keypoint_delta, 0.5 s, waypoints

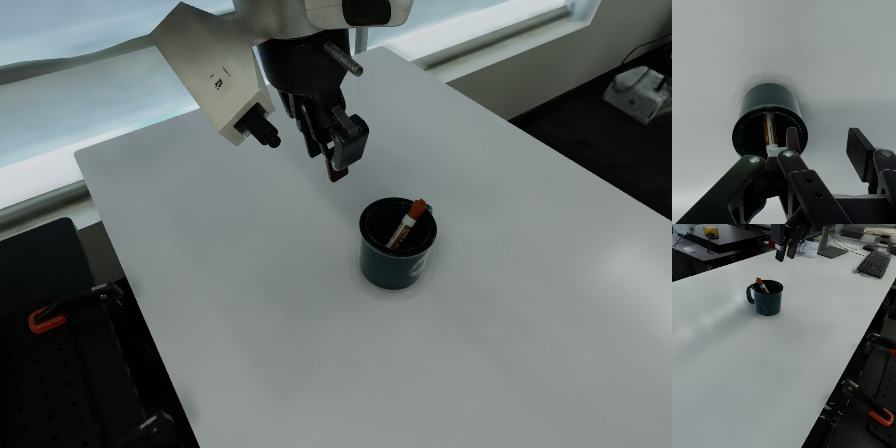R -4 295 355, 14 98 15, -55 -5 84, 40. Camera 516, 1 75 66, 100 -2 0

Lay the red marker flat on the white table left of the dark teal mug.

R583569510532489526525494509
